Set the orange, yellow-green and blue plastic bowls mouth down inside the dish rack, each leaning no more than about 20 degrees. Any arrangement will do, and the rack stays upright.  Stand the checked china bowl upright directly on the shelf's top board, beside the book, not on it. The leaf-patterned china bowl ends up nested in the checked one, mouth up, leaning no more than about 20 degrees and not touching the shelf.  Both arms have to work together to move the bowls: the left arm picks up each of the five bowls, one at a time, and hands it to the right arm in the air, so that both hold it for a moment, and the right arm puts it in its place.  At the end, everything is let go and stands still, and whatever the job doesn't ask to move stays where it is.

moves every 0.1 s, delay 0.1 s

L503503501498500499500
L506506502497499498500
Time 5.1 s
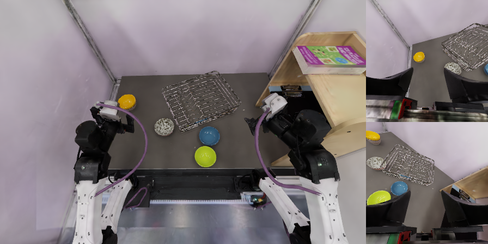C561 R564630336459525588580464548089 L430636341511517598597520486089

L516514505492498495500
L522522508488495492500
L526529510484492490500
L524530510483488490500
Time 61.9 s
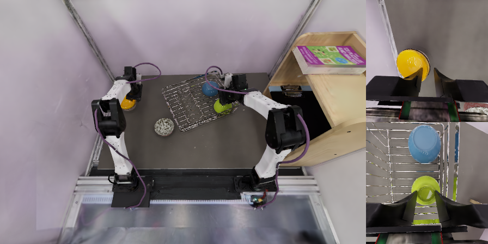C561 R553691397474572564592498539051 L415697405480587545597523498031

R500502499
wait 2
R500502499
R500502499
hold
R500502499499501500516 L500499500500500500469
R500502499499501499516 L500499500500500500469
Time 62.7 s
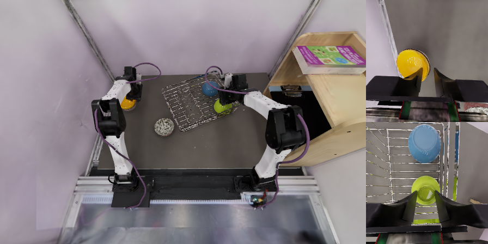C561 R553691396474573564592498539052 L415697405480587545597523498020

R500501499499501500514 L500500500500500500481
R497497505
R496495507504499501500
R496495507503499501500
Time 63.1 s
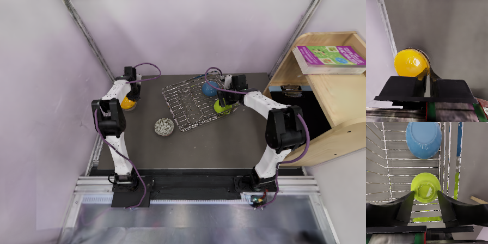C561 R554693394476575561592498538066 L415697405480587544597523498005

R496495507503499501500
R497495507503500501500
R497495507503500501500
R498495507503500501500
R499496506
R499497504
R499498503
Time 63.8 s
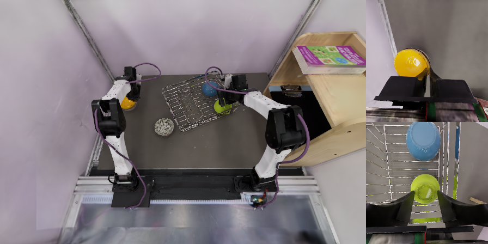C561 R554692396476574563592498538066 L415697405480587544597523498005

R499499502
hold
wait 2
R500497501 L500495501
R500495500 L500490501
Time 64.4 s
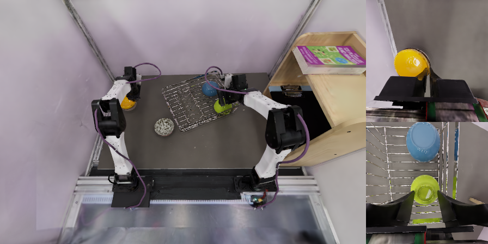C561 R554691396476573563592497538066 L415697404480587544597523498005

R500488499 L500478501
R500483497 L500466501
R499474494498500502500 L503450500502499498496
R497467490496500504500 L506440498503499496496
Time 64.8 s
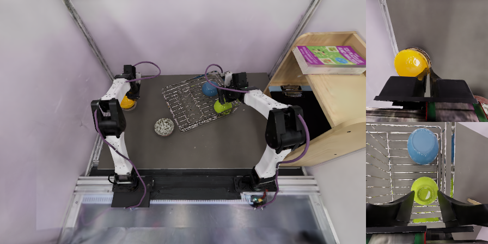C561 R554688398475572565592497538066 L415691405480587545597523498005

R491461486494501508500 L515437490505498491496
R485455482492500512500 L523433484507496487496
R478455478489500518500 L533434479510495482496
R474456474486500521500 L540432479513494478496
